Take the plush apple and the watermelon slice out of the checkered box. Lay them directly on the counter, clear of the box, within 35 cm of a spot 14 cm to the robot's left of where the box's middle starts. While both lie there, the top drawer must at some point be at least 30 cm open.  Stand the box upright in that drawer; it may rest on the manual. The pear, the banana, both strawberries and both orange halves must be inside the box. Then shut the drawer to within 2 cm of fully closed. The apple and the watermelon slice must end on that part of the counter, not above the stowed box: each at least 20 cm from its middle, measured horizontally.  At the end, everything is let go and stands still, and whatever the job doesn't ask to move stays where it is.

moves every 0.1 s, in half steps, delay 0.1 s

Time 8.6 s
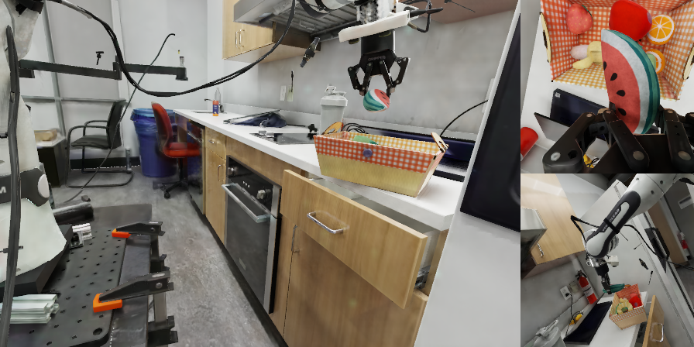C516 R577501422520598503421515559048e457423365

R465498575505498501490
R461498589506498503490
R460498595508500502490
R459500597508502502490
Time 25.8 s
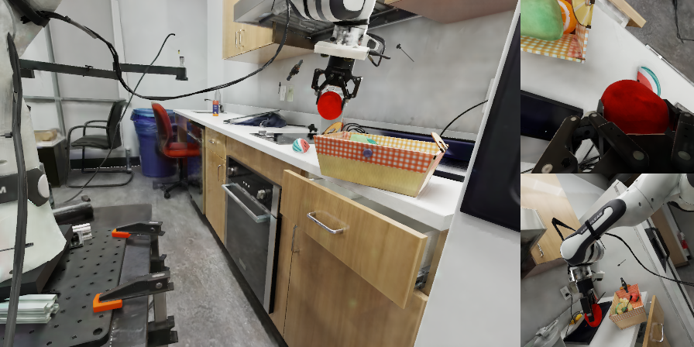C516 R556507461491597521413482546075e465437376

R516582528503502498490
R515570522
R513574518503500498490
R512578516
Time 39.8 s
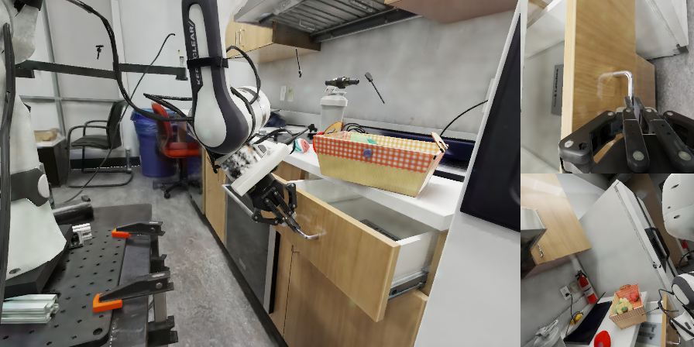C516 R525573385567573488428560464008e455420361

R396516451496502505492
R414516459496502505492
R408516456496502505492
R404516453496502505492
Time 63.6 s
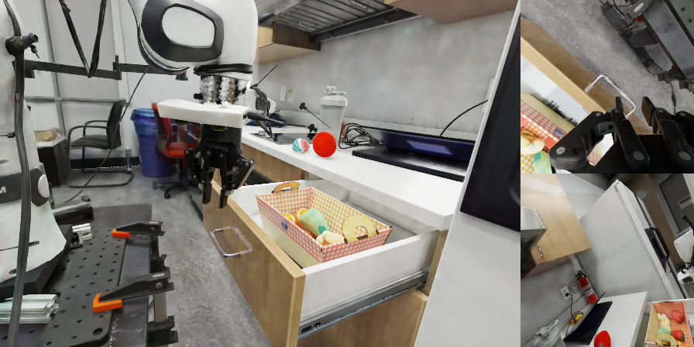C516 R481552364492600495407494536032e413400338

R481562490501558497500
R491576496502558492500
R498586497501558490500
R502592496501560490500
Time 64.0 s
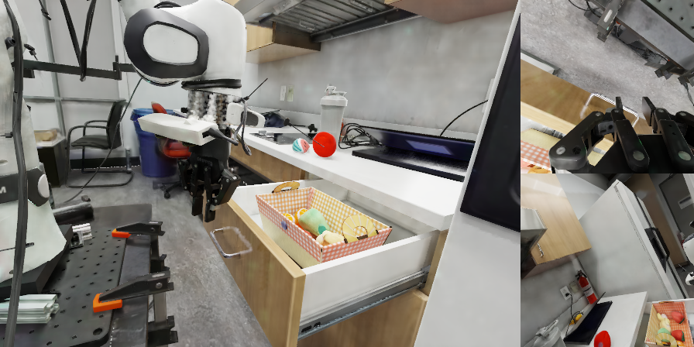C516 R477558363492600498421495561032e417401341

R504594495500560488500
R509596495499558489500
R511598496498558488500
R539578508499542489500
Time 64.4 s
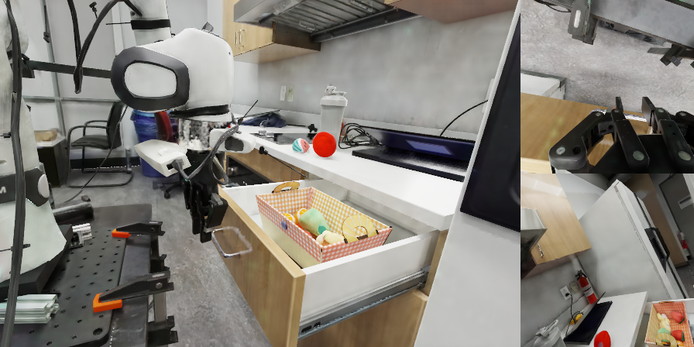C516 R476569363497600501442497581032e430404349

R567558524501528490500
R591540538506518490500
R580526535504512491500
R589518539505508488500
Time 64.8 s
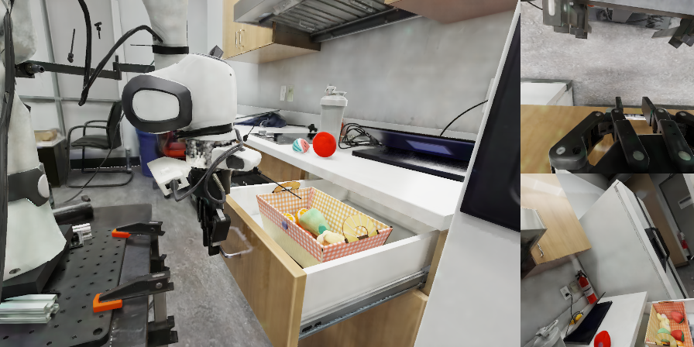C516 R481576365500600501453499588032e442409354

R605512546505506485500
R616510554507504484500
R606510548505504485500
R609510550505502485500
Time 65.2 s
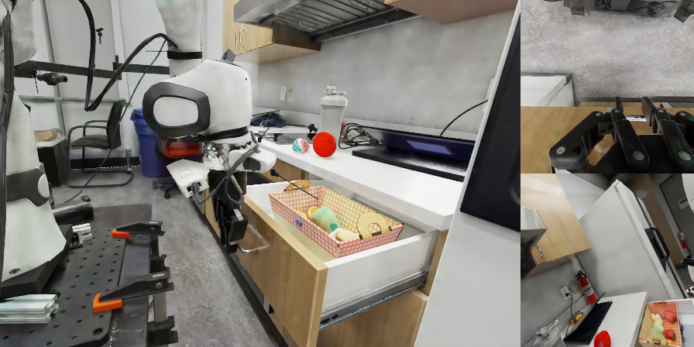C516 R490577369503600503455499589032e446412356

R611510554505502485500
R614510554505502485500
R600510546505502488500
R604510549505502488500
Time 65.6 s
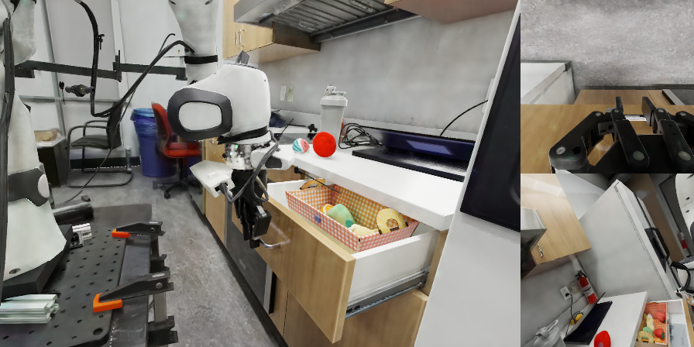C516 R502577375508600505455499589032e450415358

R606510552505500488500
R611510554505500488500
R599510547506500490500
R602510550506500490500
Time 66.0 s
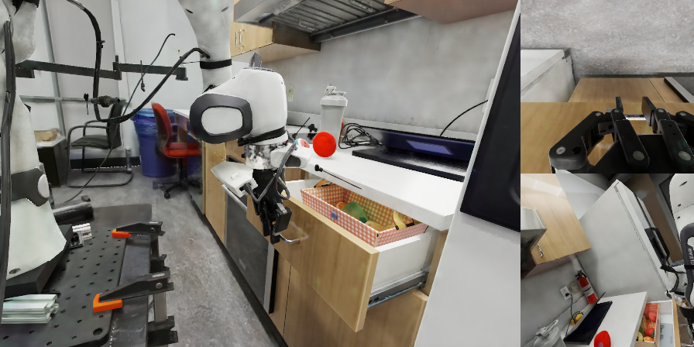C516 R513577381513599507456499590032e453418360

R605510551506500490500e539542528
R610512555505500488500
R596512547504500491500
R601512551505500488500
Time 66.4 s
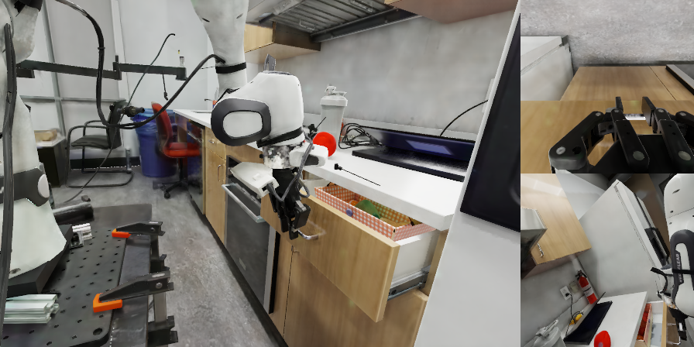C516 R524577386517598509456499590032e457421362

R603512552506498490500
R609512553506498490500
R596512547504498491500
R600512549506500490500
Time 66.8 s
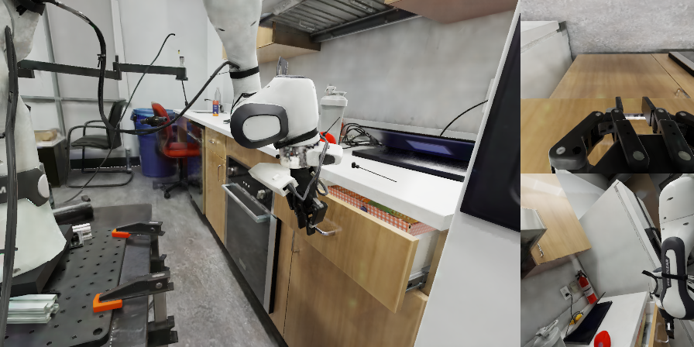C516 R535577392521597511456499590032e460425365

R603512552505500488500
R610514555505500488500
R597514548506500490500
R587514543505500493500
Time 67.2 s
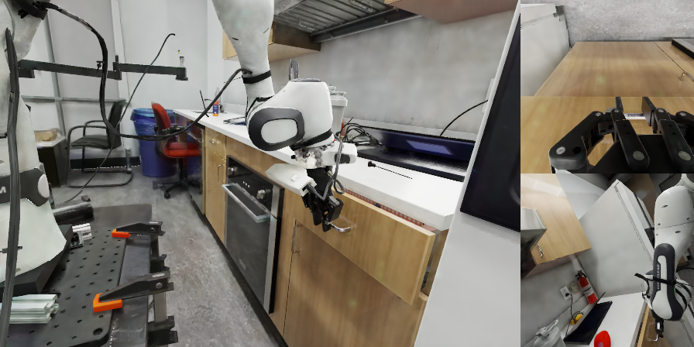C516 R546577397524596513455500589032e463429367

R572514537503500494500
R562514531
R555514528
R526504513
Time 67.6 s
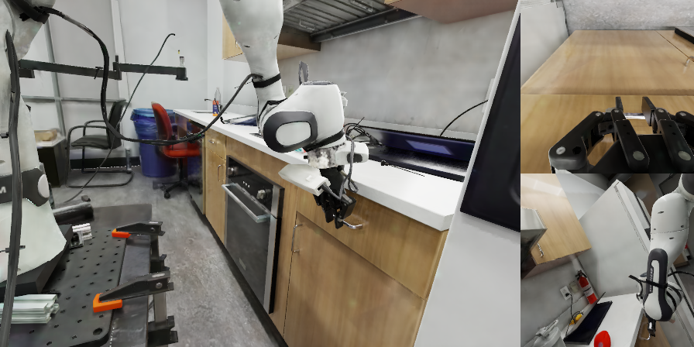C516 R554577401526595514455500589032e466433369

R505490501
R474464487502502496540
R445438472502502496540
R422410460502502496540
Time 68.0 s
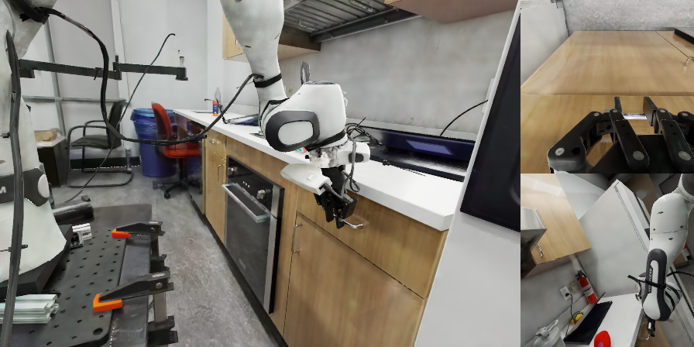C516 R554575401526596514455500589040e464432369

R403394452502502499540
R394388448502502499535
R392386444500502500526
R413422457500500500516
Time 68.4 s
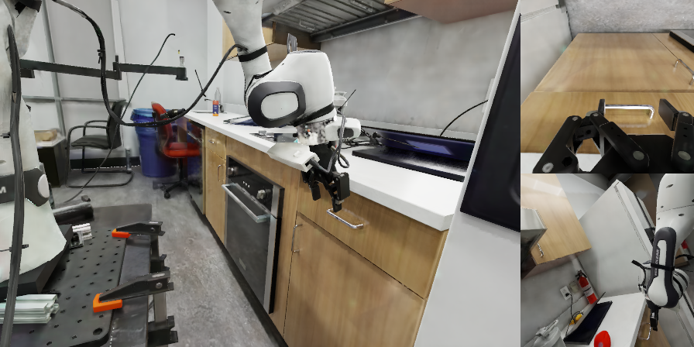C516 R545561396528595514455500589077e454420364

R436456472501500502507
R459486484
R475504489
R486512492
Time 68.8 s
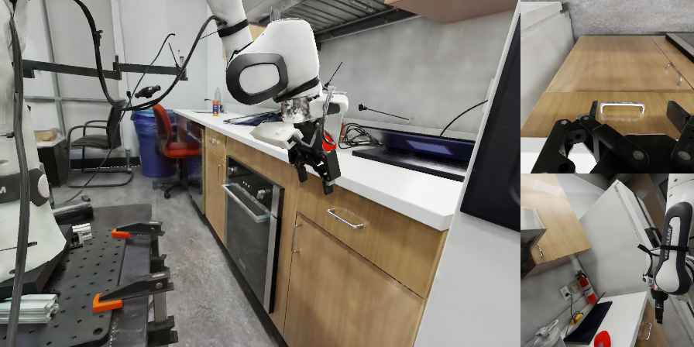C516 R537552393529595515455500589089e444411359

R491512496
R495508496
R499506498
R500504500
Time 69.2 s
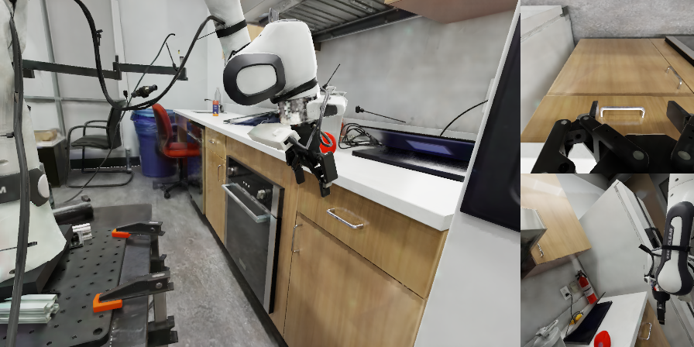C516 R535553392528595514456500590089e444411359

hold
hold
R502502503
R502502503
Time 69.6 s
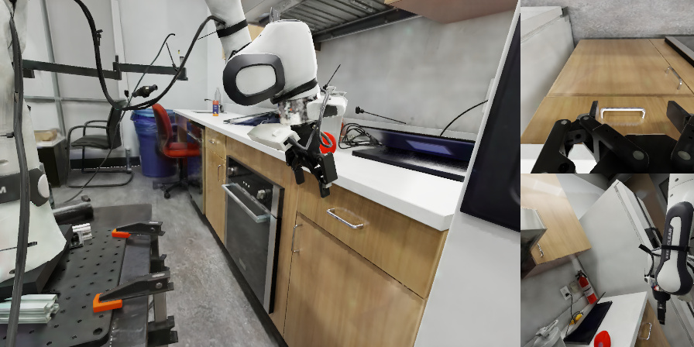C516 R535553391528595514456499590089e444411359

R502502503
R504502502
R503502501
R504500500
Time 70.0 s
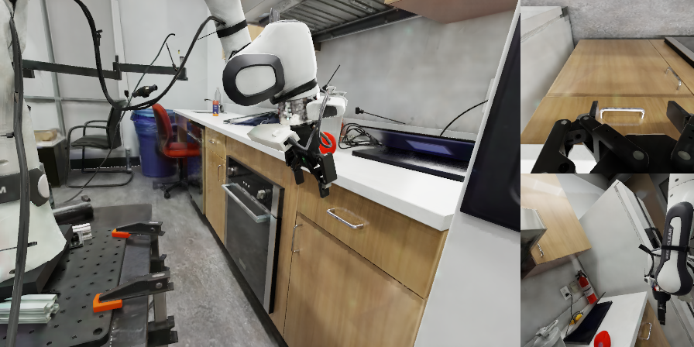C516 R535553392527595514455499589089e444411359

R504500500
R505500501
R504500500
hold
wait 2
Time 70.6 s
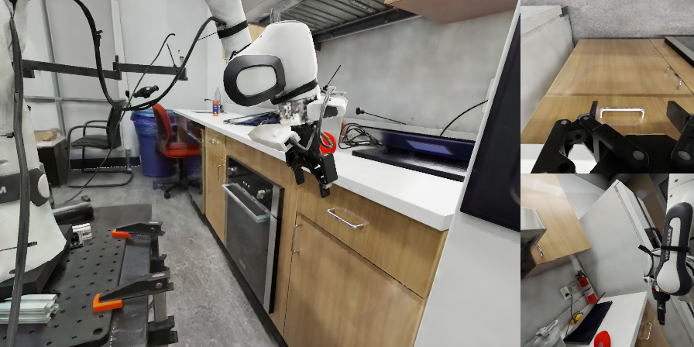C516 R535553392527595514455499589089e444411359

hold
hold
hold
hold
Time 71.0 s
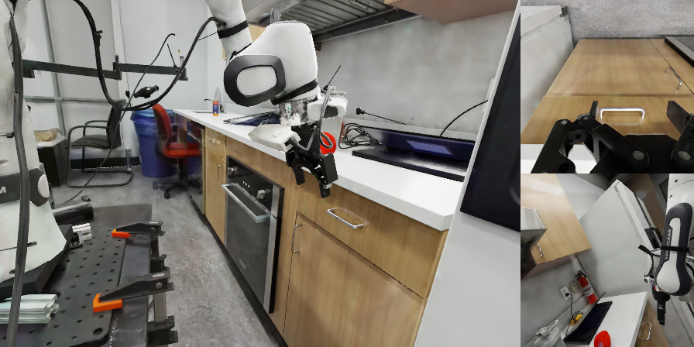C516 R535553392527595514455499589089e444412359

hold
hold
hold
hold
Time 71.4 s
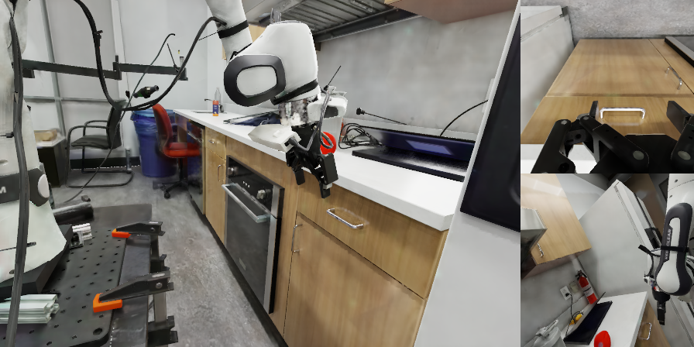C516 R535553392527595514455499589089e444412359

hold
hold
hold
